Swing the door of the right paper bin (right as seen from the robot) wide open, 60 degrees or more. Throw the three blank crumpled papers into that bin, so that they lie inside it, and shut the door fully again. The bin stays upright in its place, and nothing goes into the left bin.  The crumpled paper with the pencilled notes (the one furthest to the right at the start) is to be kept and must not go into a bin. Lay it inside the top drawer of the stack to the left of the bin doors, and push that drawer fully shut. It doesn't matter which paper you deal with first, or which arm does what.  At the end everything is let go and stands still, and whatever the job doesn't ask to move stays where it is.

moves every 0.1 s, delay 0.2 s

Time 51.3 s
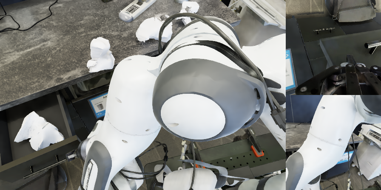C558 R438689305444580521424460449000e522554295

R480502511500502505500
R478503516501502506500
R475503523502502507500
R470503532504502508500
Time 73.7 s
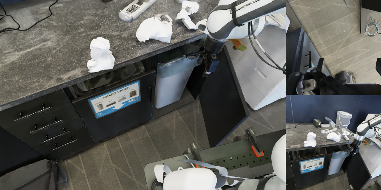C558 R563676388484596478506479402088e610535320

R462478509499503497500
R457477510499503497500
R465480510499503497500
R463479510499503497500e478497503
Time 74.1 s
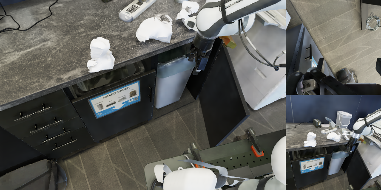C558 R552672388485597479505479402088e605534320

R462478510499504497500
R457476511500504497500
R467480511500504496500
R466479510500504496500
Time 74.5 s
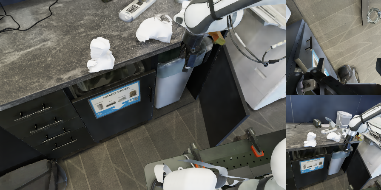C558 R542668389485597480503480402088e600533320

R464478510500505496500
R458477510500505497500
R466480509500504497500
R463479509500504497500
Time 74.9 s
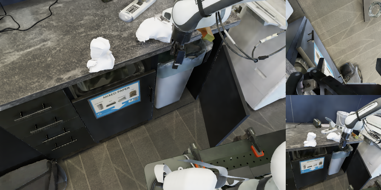C558 R532664390486597482501481402088e595532320

R462477509500505497500
R457475510501506497500
R465479508500505497500
R463478508500505497500
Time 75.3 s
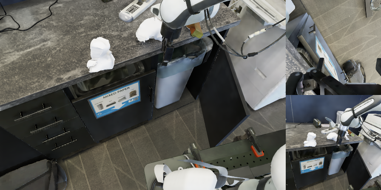C558 R520659391487598484498484401088e589531320

R461477508501506497500
R457476509502507497500
R465480508501506497500
R465479508501506497500
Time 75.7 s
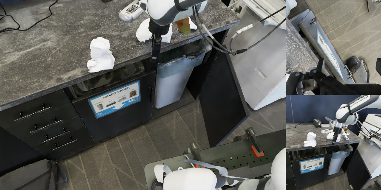C558 R510654391487598486495485401088e585531320

R464478509502506496500
R460477510503507496500
R468481509502506496500
R467482510503507496500
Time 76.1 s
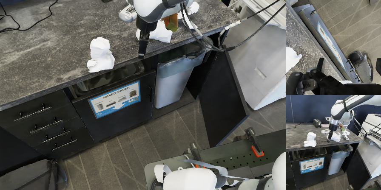C558 R497648391486598489490488401088e580531319

R467481512503507495500
R462479513504508495500e472508500
R470484512504507495500e475508501
R467483511504507495500
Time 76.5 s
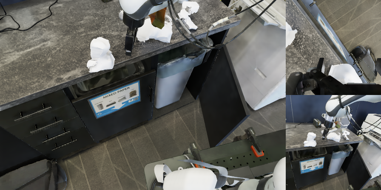C558 R488644390486599492486490402088e575531319

R466482510504508495500
R464480511505509495500
R470484512504508495500
R472487512504507495500
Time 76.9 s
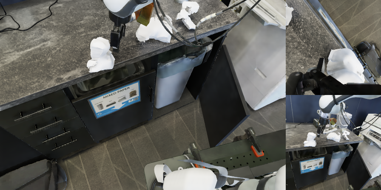C558 R477638391487599496481494402088e569532317

R476490513503507496500
R478493513503507496500
R481495513503507496500
R484497512502506496500
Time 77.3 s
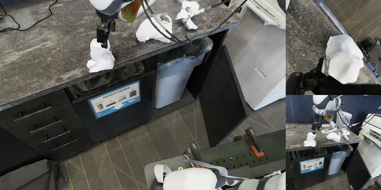C558 R469633390488599501476498403088e564532316

R486498512502505496500
R488499512502505496500
R489499512502505496500
R489499511502505496500
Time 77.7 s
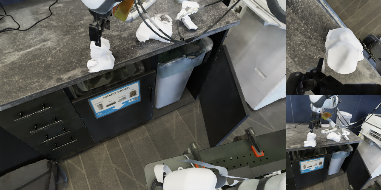C558 R465631391488599503474499404088e562533316

R489499511502505497500
R492501511502505497500
R495502511501504496500
R497503511501504496500
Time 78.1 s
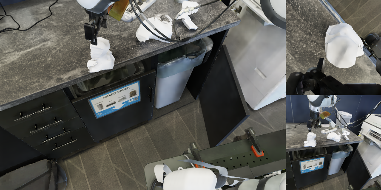C558 R461629391488599504472501404088e560534315

R498503511501504496500
R498504510501503497500
R498504510501503497500
R497502510501503498500
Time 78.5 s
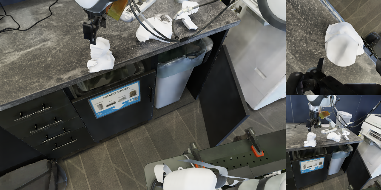C558 R462629391490599504471501404088e559535316

R496499509
R497495508
R498494505
R500495502
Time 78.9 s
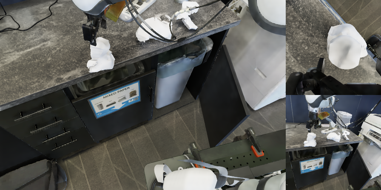C558 R461631393492600505469502405088e558537317

R500497500
R501499498
R501500498
R501500498
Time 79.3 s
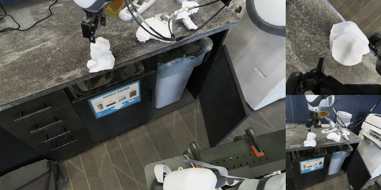C558 R460630394491599505468502405088e558537317

R501500498
R501500498
R501500498
R502500498
R502500498
R502500498
R502500498
hold
hold
R501498500
R501498500
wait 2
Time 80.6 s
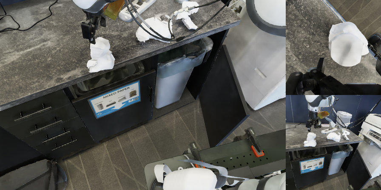C558 R461630393492600505469502405088e558537317

hold
hold
hold
hold
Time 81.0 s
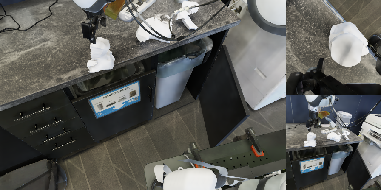C558 R461630393492600506469503405088e558537317

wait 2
R497515502
R496530503500499501500
R496530503
R495536506
R495538508
R494536509
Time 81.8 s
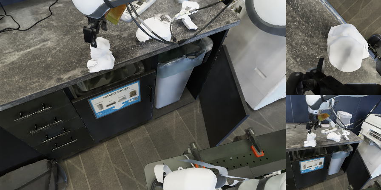C558 R461636392491600505469502405088e558539318

R493535508
R493529507
R492525507
R492520507
